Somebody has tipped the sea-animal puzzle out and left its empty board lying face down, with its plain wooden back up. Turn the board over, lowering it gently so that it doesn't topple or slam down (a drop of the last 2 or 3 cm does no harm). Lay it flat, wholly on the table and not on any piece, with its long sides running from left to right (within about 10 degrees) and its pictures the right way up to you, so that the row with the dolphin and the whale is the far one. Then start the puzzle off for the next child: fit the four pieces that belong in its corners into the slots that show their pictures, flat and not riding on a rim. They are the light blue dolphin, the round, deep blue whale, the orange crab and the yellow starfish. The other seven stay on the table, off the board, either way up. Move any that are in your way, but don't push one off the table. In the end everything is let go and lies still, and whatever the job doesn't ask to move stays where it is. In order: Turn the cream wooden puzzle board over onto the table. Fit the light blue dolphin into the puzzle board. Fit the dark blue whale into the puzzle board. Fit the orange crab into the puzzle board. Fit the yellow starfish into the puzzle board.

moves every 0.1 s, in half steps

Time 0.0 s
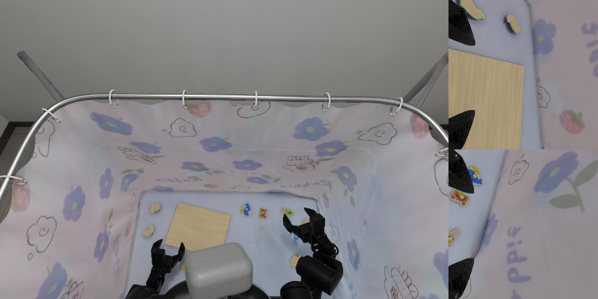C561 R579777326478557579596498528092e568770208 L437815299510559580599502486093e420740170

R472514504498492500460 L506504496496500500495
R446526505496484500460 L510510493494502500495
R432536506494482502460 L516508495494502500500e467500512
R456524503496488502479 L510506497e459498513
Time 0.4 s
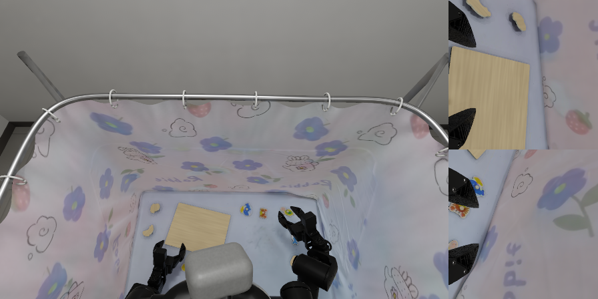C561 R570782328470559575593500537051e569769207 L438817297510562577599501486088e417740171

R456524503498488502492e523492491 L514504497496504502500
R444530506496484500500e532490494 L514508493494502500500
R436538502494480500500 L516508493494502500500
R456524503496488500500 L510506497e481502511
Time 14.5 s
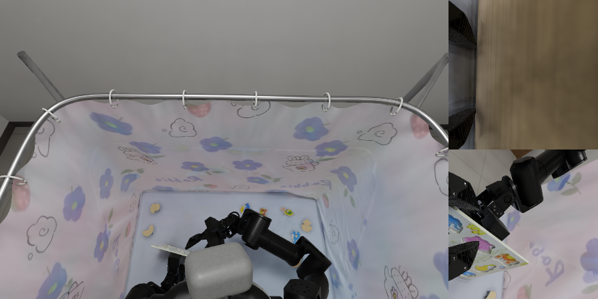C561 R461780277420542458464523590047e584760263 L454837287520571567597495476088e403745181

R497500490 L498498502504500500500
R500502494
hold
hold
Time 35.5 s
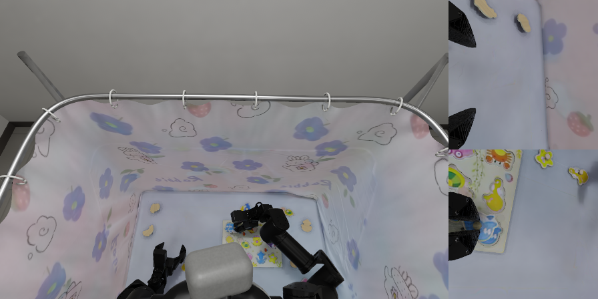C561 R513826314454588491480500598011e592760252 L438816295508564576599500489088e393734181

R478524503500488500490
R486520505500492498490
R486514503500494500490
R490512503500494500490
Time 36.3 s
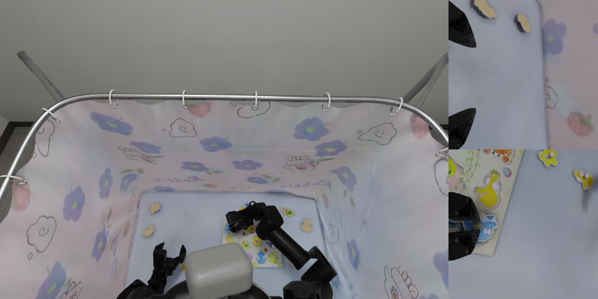C561 R508831315455588487472500596011e588761255 L438816295508564576599500489088e393734181

R502510502
R500508502
R500506502
R502504500
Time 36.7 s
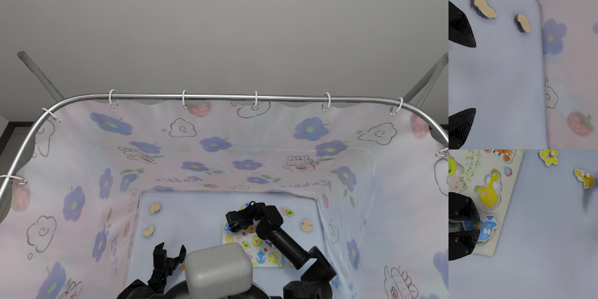C561 R508832315454588487472500596011e587761256 L438816295508564576599500489088e393734181

R502504500
R502504500
R502504500
R502504500
R502504500
R502504500
R502504504500504500490
R504504508500506500490
R507504510
R507502512
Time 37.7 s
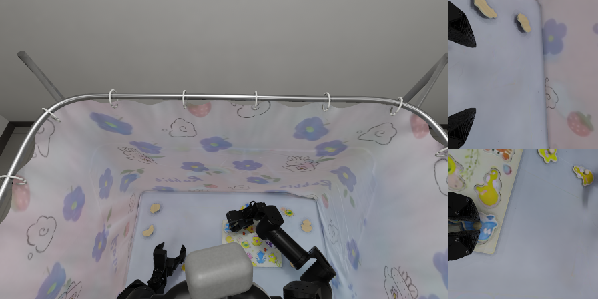C561 R508832316453588487474500596011e587761255 L438816295508564576599500489088e393734181

R509502513
R509502513
R508502505
R508502499
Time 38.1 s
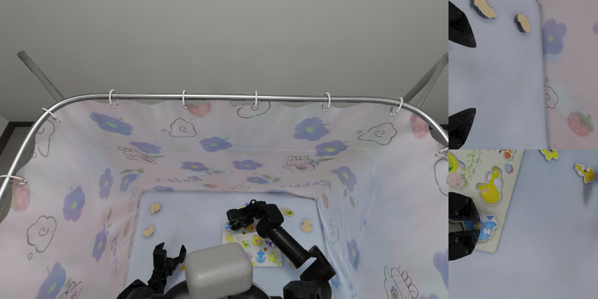C561 R509832318454588488474500597011e587761256 L438816295508564576599500489088e393734181

R504502494
R499504490
R496506494
R496506500
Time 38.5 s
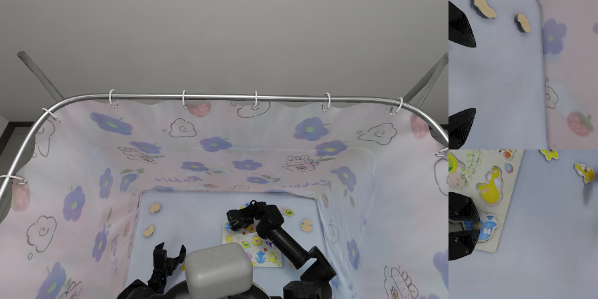C561 R509832317454588488474499597011e587761256 L438816295508564576599500489088e393734181

R498504504
R502504506
R506504500
R506504496
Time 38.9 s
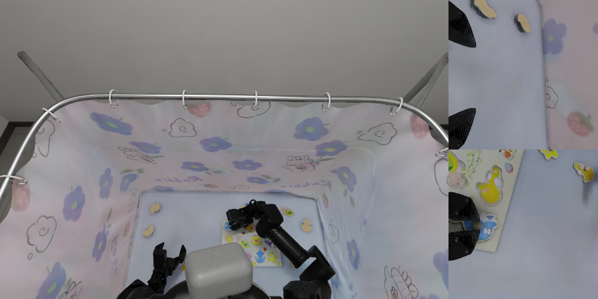C561 R508832318453588488474500597011e586761256 L438816295508564576599500489088e393734181

R506504496
R506504496
R506504496
R504502498
R504502498
R504502498
R504502498
hold
R502500498
R504500502
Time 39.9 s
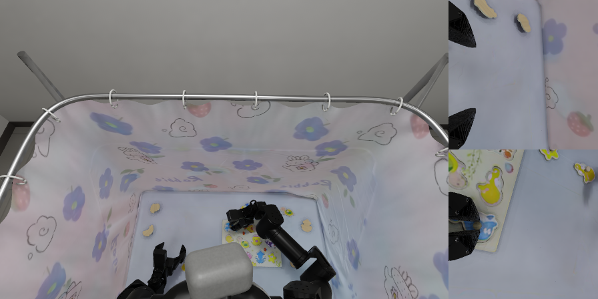C561 R508832317454588488474500597011e587761256 L438816295508564576599500489088e393734181

R504500506500502500490
R503500510
R503500512
R504498508
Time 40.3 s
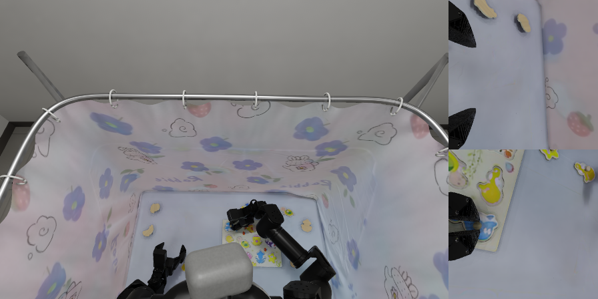C561 R509832318454588488475500597011e587761256 L438816295508564576599500489088e393734181

R506498504
R500496496
R489498491
R486500499
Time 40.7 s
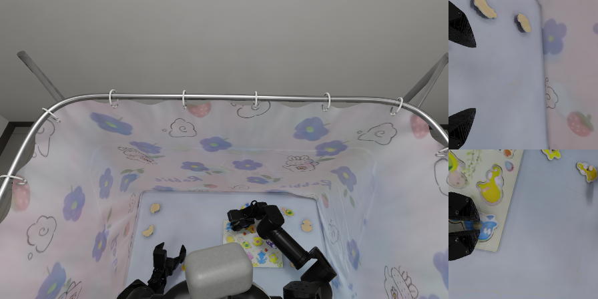C561 R510833317454588488475500597011e587761255 L438816295508564576599500489088e393734181

R486504505
R493506508
R499504510
R501502508
